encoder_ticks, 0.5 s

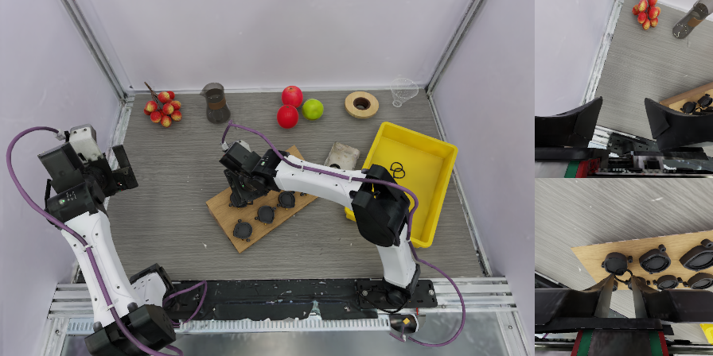R joints 58 115 94 -40 9 28, 259 89 104, 38 31 -87, 49 -87 -9, 36. L joints 30 52 60 -49 12 6, 235 406 253, 75 19 -63, 29 -96 5, 84. Camera -173 15 951, 50 1 -87, -1 -100 -2
2709,3360,3113,1590,2156,2365,36,2393,2640,2733,1494,2179,2120,84

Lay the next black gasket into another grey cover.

2727,3376,3143,1614,2195,2398,30,2393,2640,2733,1494,2179,2120,84
